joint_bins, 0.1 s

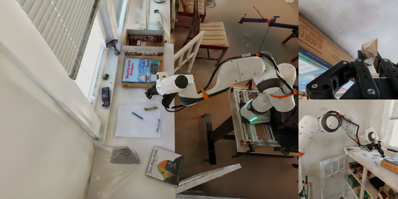R joints 12 30 -7 -86 -25 143 51, 815 45 57, 51 -25 -82, 46 89 1, 21. Camera 763 595 1024, 4 -46 -89, -100 -9 1

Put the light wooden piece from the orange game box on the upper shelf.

128 112 130 107 131 133 125 0
